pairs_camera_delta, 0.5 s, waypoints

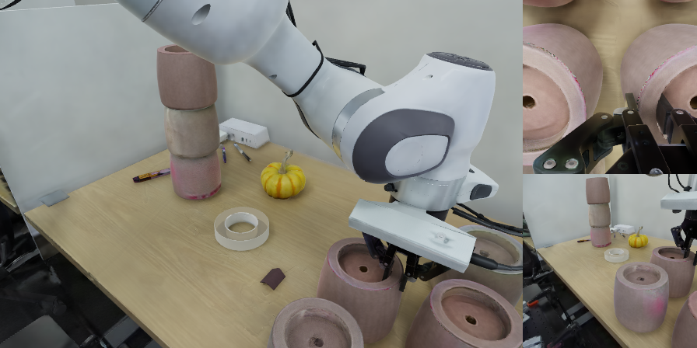R 216 168 546, 0 85 53, -80 -31 50, 23. Camera 556, 0 -85 -52

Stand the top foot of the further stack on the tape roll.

position x=-1 y=-9 z=-4 rotation rx=+0.2 ry=+0.0 rz=-0.1 grip=+31
